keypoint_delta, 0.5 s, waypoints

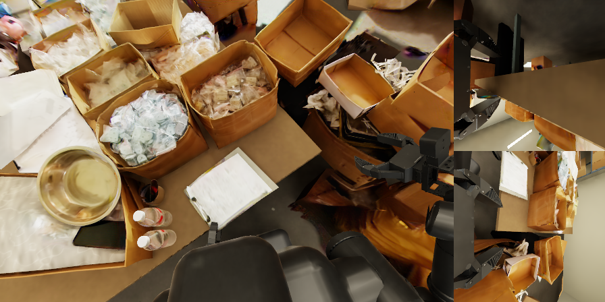R 328 620 224, -51 59 62, 77 0 64, 94. L -152 901 26, 10 10 99, 1 -100 10, 94. Camera 861, -12 93 34, 99 12 0

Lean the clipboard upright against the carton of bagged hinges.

L489504445500508503499507496
